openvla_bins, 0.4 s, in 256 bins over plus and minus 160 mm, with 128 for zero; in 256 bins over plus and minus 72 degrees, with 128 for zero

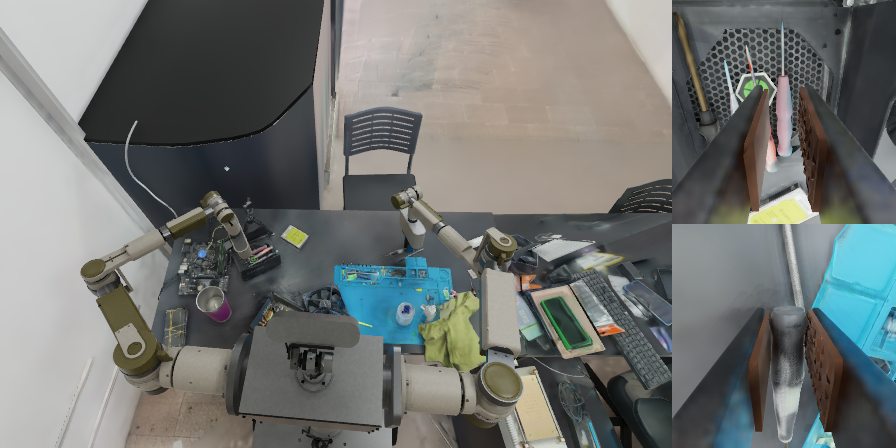R 291 96 1501, 5 68 73, 27 70 -66, 17. L -350 92 1435, -3 39 92, -45 -83 34, 14. Camera 1373, 1 -51 -86

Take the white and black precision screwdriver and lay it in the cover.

64 128 79 114 156 174 0 181 111 85 138 148 168 42
